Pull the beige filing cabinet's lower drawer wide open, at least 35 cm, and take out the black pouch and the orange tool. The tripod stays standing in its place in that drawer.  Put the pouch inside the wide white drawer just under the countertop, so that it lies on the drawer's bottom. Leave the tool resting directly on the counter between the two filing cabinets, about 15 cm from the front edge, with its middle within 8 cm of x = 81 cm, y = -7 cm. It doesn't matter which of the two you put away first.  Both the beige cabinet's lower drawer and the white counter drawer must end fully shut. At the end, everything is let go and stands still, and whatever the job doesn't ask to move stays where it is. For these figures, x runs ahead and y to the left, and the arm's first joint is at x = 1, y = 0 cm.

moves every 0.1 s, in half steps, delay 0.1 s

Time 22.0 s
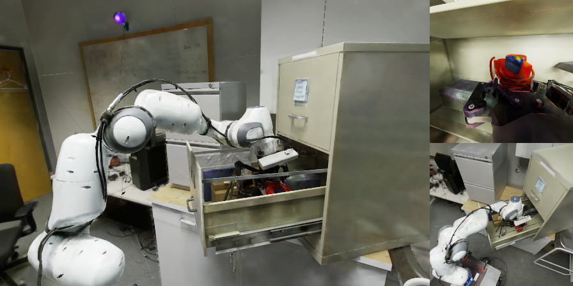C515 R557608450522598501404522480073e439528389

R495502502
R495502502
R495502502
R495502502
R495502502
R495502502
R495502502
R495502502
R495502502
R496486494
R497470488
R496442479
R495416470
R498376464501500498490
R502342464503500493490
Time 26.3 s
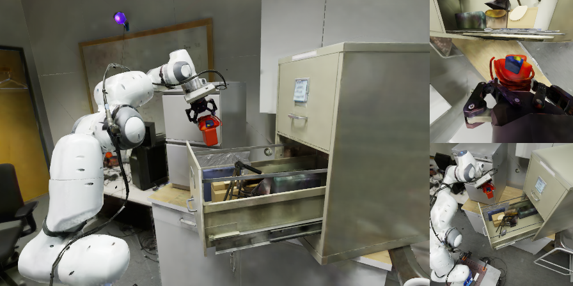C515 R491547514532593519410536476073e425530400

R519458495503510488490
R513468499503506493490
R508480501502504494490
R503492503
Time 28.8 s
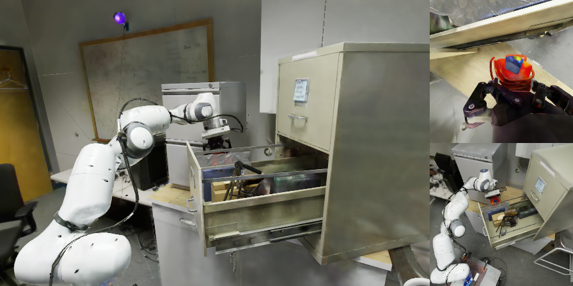C515 R505600522518598499402518497073e427551424

R564620523501514492490e489600561
R557594524503510488490e486592553
R550570526505506487490e487584542
R546548524506504485490e490572533
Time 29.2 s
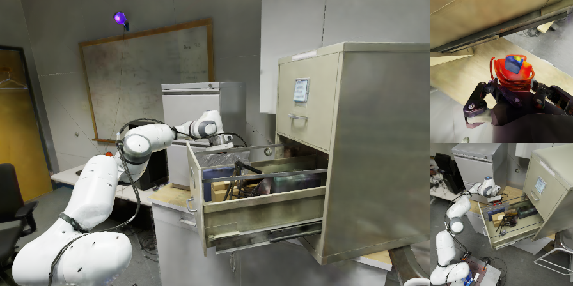C515 R511619524519598497402519504073e425563432

R543530521505502487490e494556524
R540516513507502490490e503538514
R537502505507502494490e508522508
R536494498505502498490
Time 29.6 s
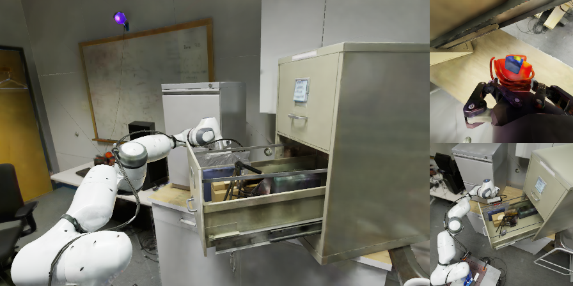C515 R512627529525597497403525505073e421573437

R535488493
R534488493
R532488492506502502490
R530490491506502502490
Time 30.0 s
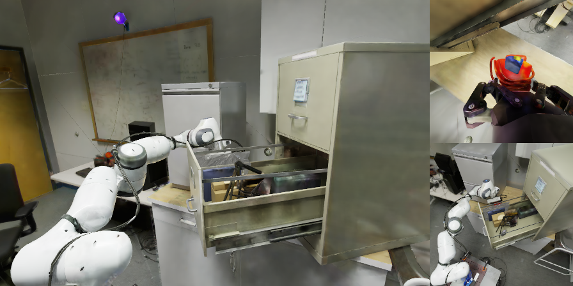C515 R513627529527596498404527505073e421574437

R527492492
R520496493
R510500496
R502500501
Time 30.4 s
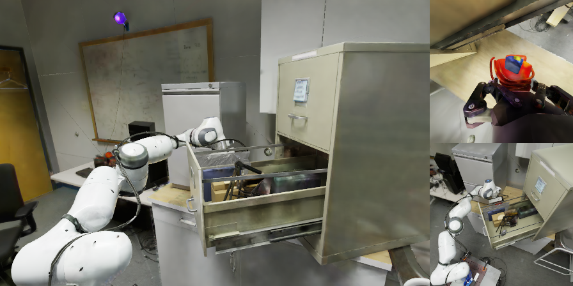C515 R517626528526597499404526507073e423574437

R496500505
R493500506
R495500502
hold
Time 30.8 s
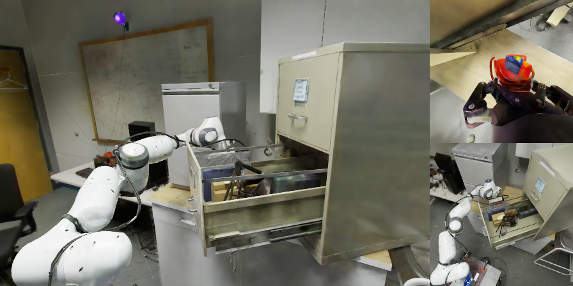C515 R517626528526597500404526506073e423574437

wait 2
R501518498499494502490
R503534497497486503490
R509560499493474506490
R513582499493466506490
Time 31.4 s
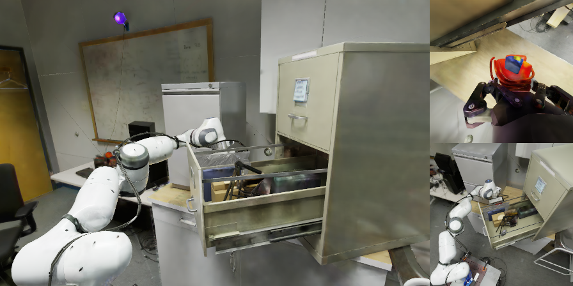C515 R517628528525597499403525503073e424575437

R519584501495466507490
R519580501496470505490
R514564502498480504490
R509548504502486501490
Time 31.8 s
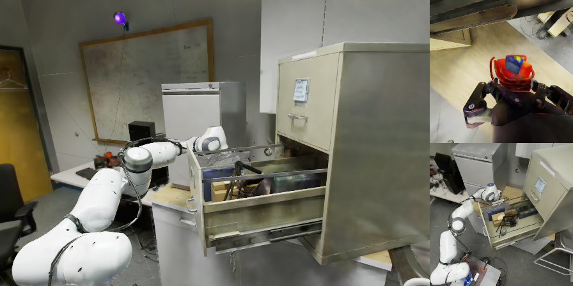C515 R518640528522598498403522487073e425579438

R505534504502492501490
R503524503502494501490
R501514503
R503510503
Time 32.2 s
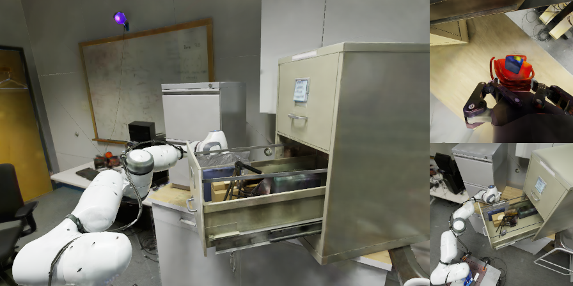C515 R519645528522598498404521484073e426581439

R503510503504498500514
R503510503504498500508
R502510501504498502508
R501512498
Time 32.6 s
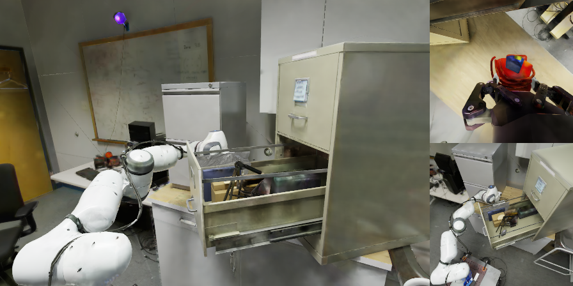C515 R519645528522597499404522484077e426581439

R497514497
R495514496
R494512498
R494510498
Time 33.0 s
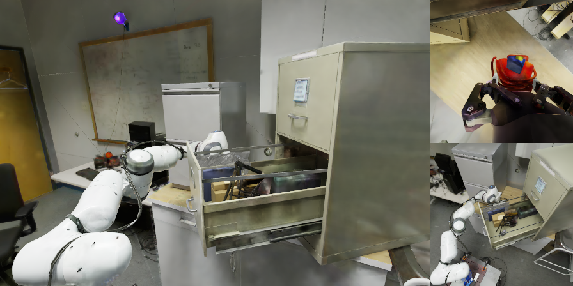C515 R520645528522597500404522483080e425581439

R494504500
R493500501
R495496502
R497496501
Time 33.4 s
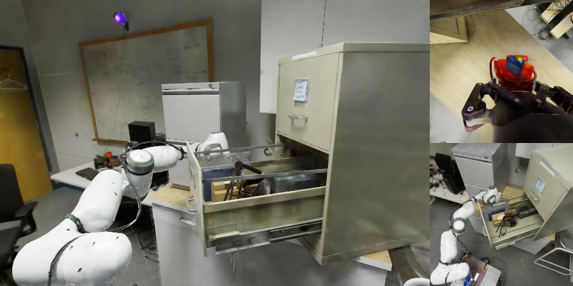C515 R519646528521598500404521483080e425581439

hold
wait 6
R497484497
R495468496
R482426492498504499500
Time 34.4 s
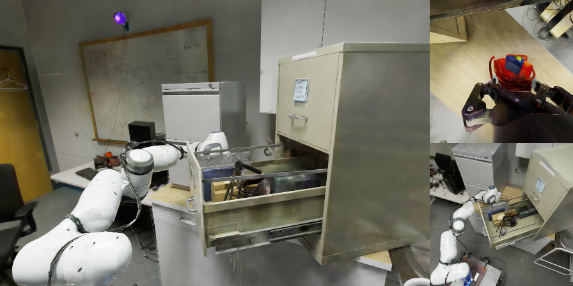C515 R519646528521598501404521483080e425580439

R469388485498508499500
R450376479499528502500
R434378476502550505500
R428394476503562508484
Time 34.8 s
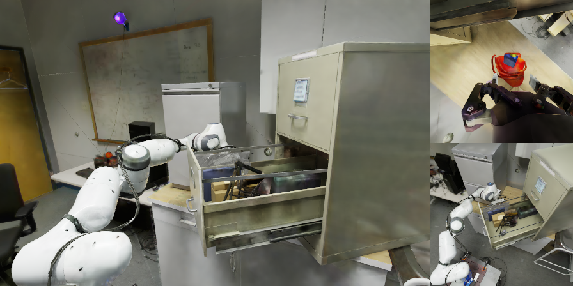C515 R515632529520598502403520489080e423575437

R428410474503566508484
R441428475501560507478
R452442475500554504487
R468458478497542501491
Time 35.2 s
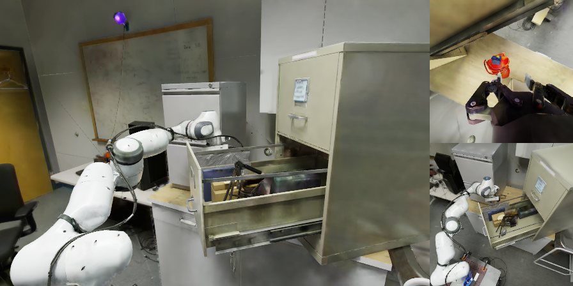C515 R504618527515599501402514516058e419568435

R478470480496532500500
R488482482494522498500
R495490485494514498500
R499492487495512496500
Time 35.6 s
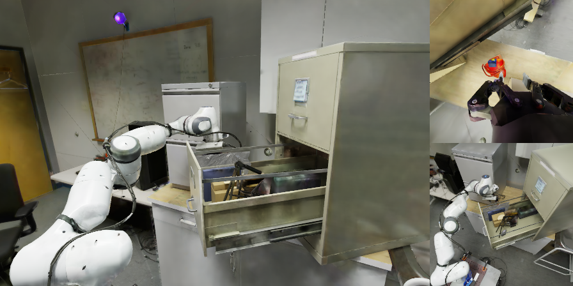C515 R501614526513599501405512528052e418566434

R499494487493510497500
R499494487493508495500
R498492488493508495500
R499492491495506496500
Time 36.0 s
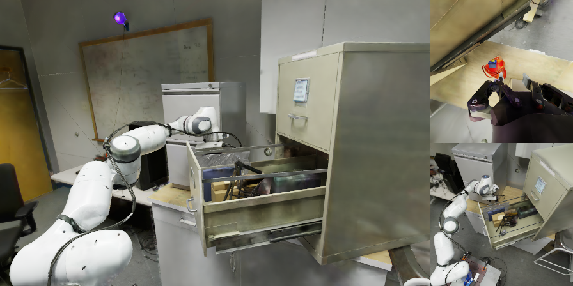C515 R501614525513599500405512530052e418566434

R498494495497504497500
hold
hold
R503504499
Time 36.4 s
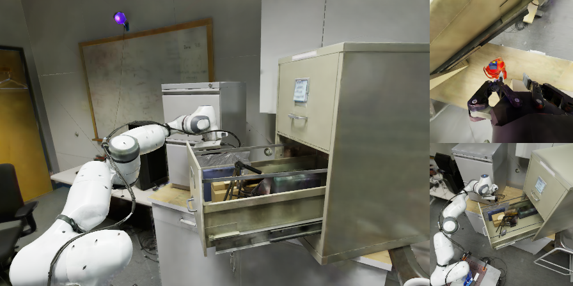C515 R500613525514599498406514532052e417565434

R504504500
R504504502
R504504502
R504504502
R504504502
R504502502
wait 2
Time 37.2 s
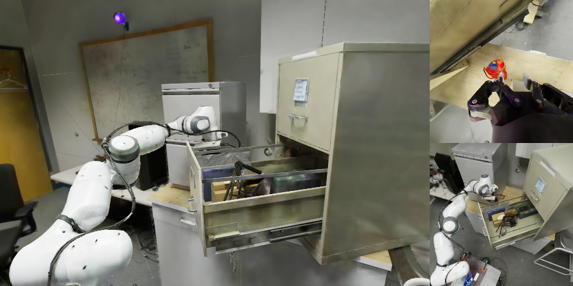C515 R500614524515599497406515532052e417566434

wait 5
R501500503e502500501
R507504499500502496500e496500500
R517510492497504488500e485498500
R526518485494508478500e470498500
R531530478491510470500e451496499
R524540473489510465500e434494496
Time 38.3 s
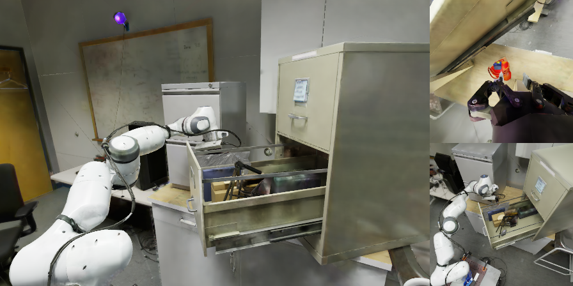C515 R505614523522598495408522533052e416566434

R518548468487506460500e418490494
R510550465485500454500e407486489
R498554464482492451500e397482480
R481558468480482450500e392478474
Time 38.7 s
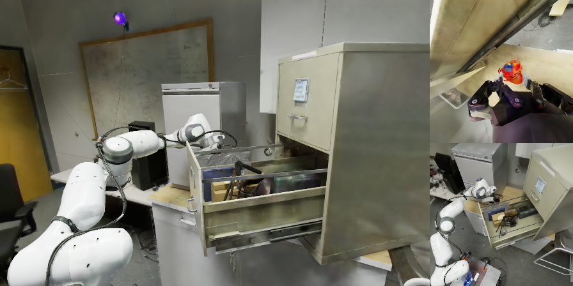C515 R510618521541591488416542534052e409567435

R460566477479472452500e390474467
R435576485477460456500e390468458
R407588493477450462500e390464451
R379602499476440468500e393460444
